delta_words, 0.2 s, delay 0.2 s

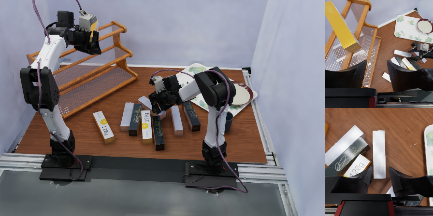R -14 948 1046, -53 62 58, 73 -2 69, 59. L -305 678 1137, 45 50 74, 86 -1 -52, 64. Camera 1005, 1 67 74, 100 -1 0

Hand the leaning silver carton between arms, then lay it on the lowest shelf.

R right 1 down 17 away 1 ccw 1 tipright 1 open 1 L close 1
